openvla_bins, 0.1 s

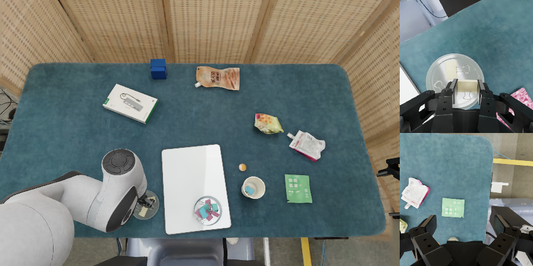R 449 146 563, -3 36 93, 5 93 -36, 85. L -209 227 800, -10 50 86, -87 -45 17, 29. Camera 869, 2 -36 -93

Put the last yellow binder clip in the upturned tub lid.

128 128 128 128 128 128 255 128 128 128 128 128 128 1
